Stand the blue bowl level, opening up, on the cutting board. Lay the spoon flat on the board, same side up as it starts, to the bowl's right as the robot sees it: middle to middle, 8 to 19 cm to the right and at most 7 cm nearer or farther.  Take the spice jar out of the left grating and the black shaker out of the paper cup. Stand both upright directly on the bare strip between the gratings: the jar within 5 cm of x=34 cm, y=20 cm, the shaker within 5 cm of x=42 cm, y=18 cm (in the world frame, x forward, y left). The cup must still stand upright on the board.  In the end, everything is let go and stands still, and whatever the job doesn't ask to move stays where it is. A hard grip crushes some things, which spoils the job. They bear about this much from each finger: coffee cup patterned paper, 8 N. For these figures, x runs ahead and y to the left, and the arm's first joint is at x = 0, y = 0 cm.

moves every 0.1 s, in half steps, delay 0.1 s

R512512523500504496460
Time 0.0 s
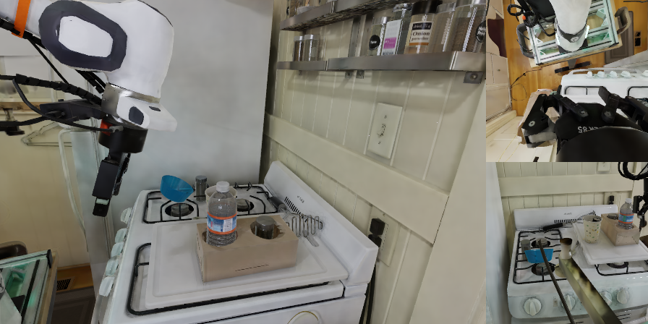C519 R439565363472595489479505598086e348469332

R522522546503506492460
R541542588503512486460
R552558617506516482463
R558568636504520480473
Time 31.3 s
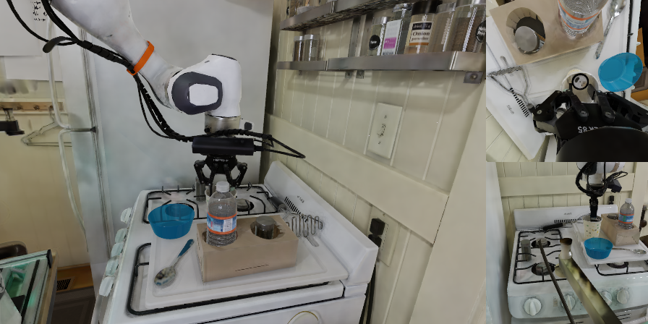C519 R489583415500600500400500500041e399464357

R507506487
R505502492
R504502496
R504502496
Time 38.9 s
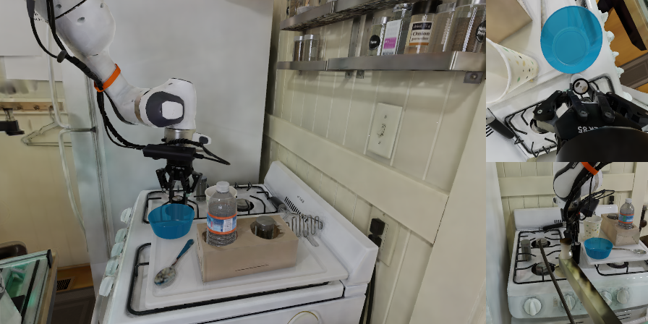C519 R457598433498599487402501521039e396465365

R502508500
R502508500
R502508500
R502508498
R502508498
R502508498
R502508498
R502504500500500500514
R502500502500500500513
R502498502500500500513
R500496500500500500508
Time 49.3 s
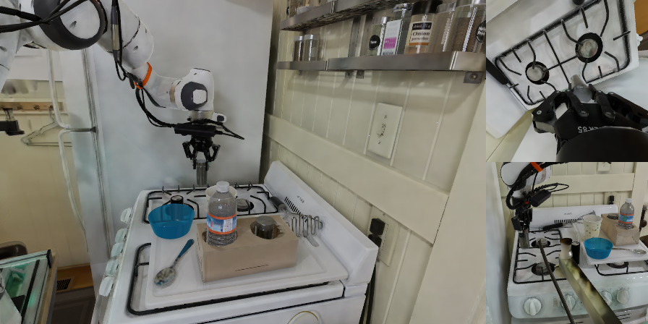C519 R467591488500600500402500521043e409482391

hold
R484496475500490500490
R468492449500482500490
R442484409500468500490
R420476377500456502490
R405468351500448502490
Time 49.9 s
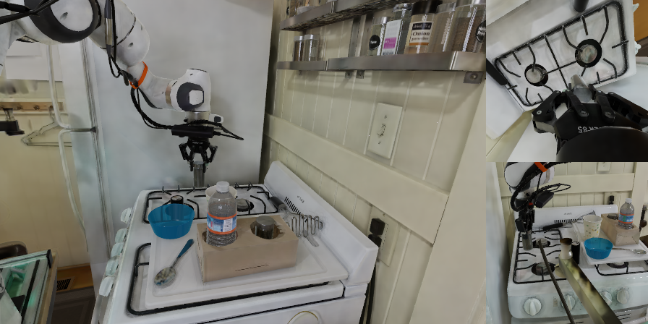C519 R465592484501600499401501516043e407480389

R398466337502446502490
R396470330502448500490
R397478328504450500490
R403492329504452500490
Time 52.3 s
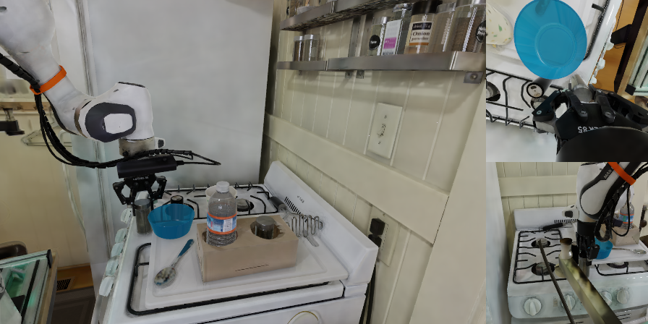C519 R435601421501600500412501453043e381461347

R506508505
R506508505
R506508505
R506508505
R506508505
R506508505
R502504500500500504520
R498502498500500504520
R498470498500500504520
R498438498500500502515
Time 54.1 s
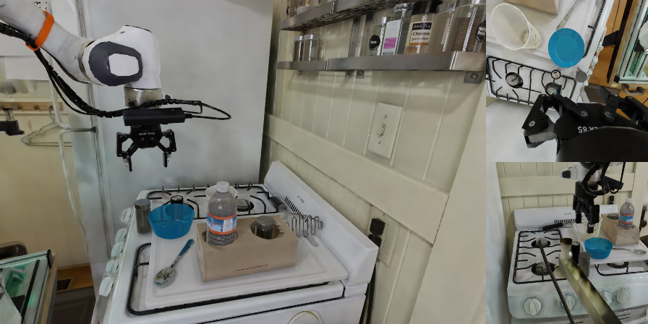C519 R439571424500600501412501453086e371462334

R497472486
R495482486
R497482486
R497482486
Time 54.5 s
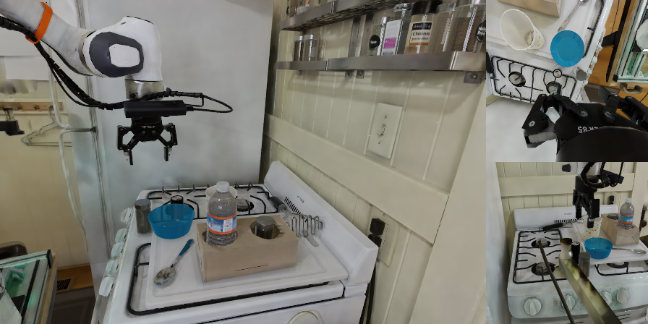C519 R440566424500600501412501453086e370462333

R499482490
R501484492
R501488494
R500494496
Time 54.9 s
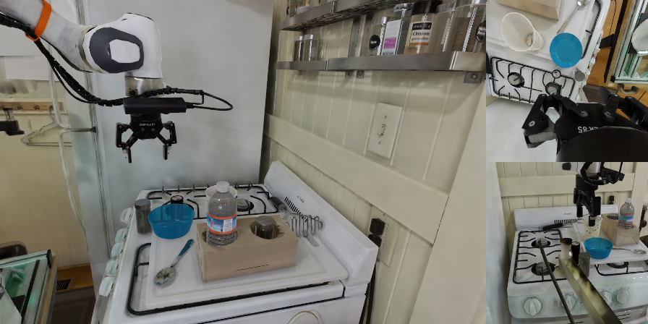C519 R440564423499600500412499453086e370462332

hold
hold
R500504500
R500504500
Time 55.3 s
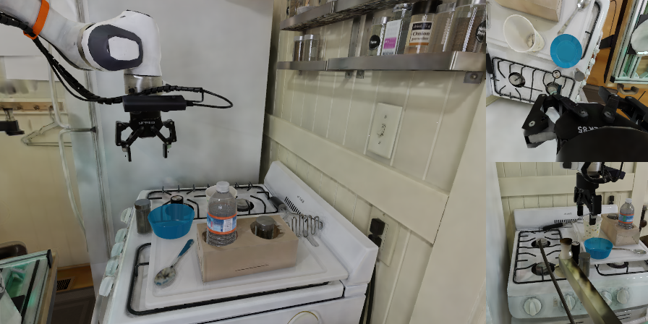C519 R440563423500600500412500452086e369463331

R500504500
R500504500
R500504500
R500504500
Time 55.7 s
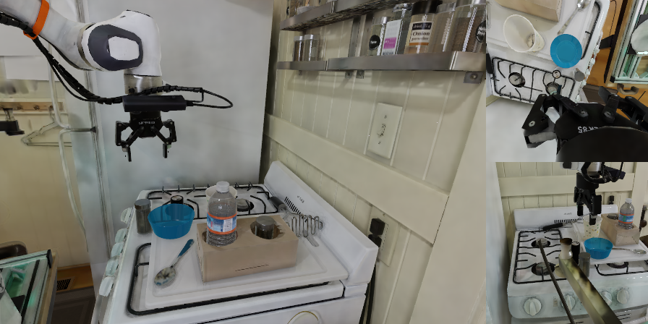C519 R440563423500600500412500452086e369463331

R500504500
hold
hold
hold
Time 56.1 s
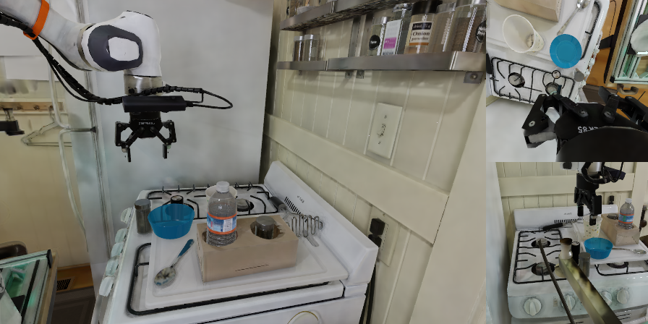C519 R440564423500600499412499452086e369463331

hold
hold
hold
hold
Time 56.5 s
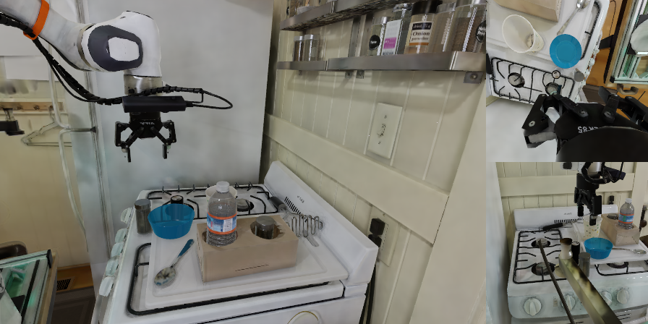C519 R440564423500600499412499452086e369463331

done
